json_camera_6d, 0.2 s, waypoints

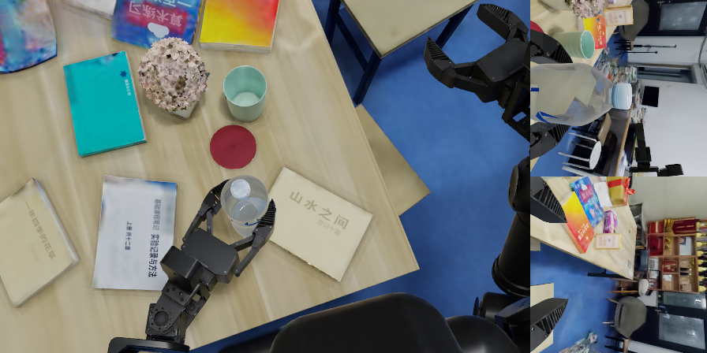R 278 -240 828, -52 -74 43, 84 -53 11, 94. L -18 27 850, 53 -78 33, 85 48 -22, 63. Camera 1017, 0 -23 -97
{"right": {"position": [0.278, -0.240, 0.828], "rotation": [-0.145, -0.422, -0.895, 0.841, -0.528, 0.113], "gripper": 0.094}, "left": {"position": [-0.018, 0.027, 0.850], "rotation": [-0.012, -0.394, -0.919, 0.851, 0.479, -0.217], "gripper": 0.063}}

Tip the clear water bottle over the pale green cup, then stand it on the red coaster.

{"right": {"position": [0.278, -0.240, 0.828], "rotation": [-0.145, -0.422, -0.895, 0.841, -0.528, 0.113], "gripper": 0.094}, "left": {"position": [-0.012, -0.003, 0.854], "rotation": [-0.086, -0.435, -0.896, 0.844, 0.446, -0.297], "gripper": 0.040}}
